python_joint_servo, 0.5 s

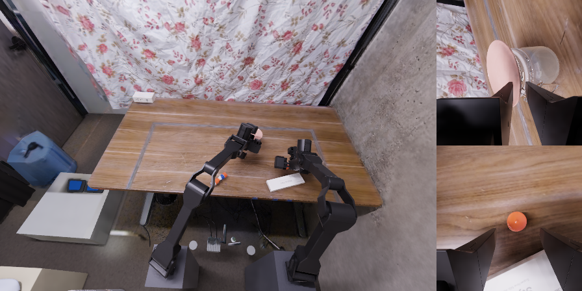R joints -7 111 74 -24 0 0, 459 -305 51, 48 -6 -88, -11 -99 0, 49. L joints -31 142 120 -12 0 90, 585 -94 105, 72 -42 -56, -48 28 -83, 14. Camera -61 68 856, 62 1 -79, 4 -100 3
right.servo_j([-0.124, 1.933, 1.296, -0.426, -0.003, -0.003])
right.gripper.move(0.049)
left.servo_j([-0.535, 2.482, 2.098, -0.204, -0.005, 1.563])
left.gripper.move(0.014)

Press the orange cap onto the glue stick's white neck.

right.servo_j([-0.126, 2.048, 1.332, -0.350, -0.005, -0.002])
right.gripper.move(0.048)
left.servo_j([-0.532, 2.343, 1.928, -0.225, 0.006, 1.352])
left.gripper.move(0.016)
